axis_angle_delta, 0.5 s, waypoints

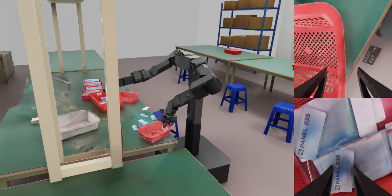R 623 -316 49, 23 5 -97, -18 -98 -9, 35. L 348 363 51, 26 1 -97, -91 -35 -24, 53. Camera 982 1690 807, -32 -88 -34, -94 34 0

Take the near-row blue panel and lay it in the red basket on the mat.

right position: 0.9 0.3 5.9; rotation: 0.23 -0.23 0.95 5.8; gripper: 2.5
left position: 0.8 -1.1 4.8; rotation: -0.69 0.20 -0.70 2.9; gripper: 7.6
